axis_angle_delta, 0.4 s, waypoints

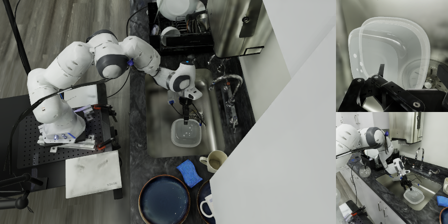R 618 -50 -116, -10 -53 -84, 17 83 -54, 88. Camera 394 -605 1152, 10 44 -89, 98 -20 1

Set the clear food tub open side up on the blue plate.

position: 3.1 -1.0 -1.8; rotation: 0.13 0.99 0.02 0.6
